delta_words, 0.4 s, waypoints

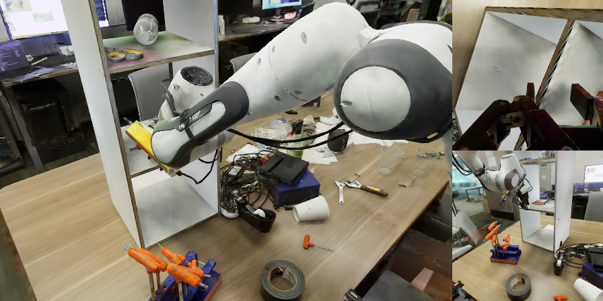R -196 504 738, -40 86 32, -74 -50 44, 40. Camera 836, 0 53 85, 100 0 0

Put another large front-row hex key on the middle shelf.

R right 41 down 7 near 65 tipaway 3 ccw 15 tipright 18 open 1
